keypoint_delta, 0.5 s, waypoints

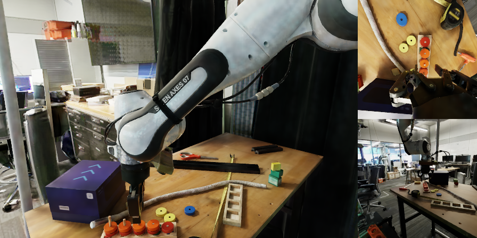R -126 401 504, 0 100 -1, 5 -1 -100, 56. Camera 473, -1 25 97, 100 3 0

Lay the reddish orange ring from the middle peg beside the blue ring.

R496535499502500504501500495
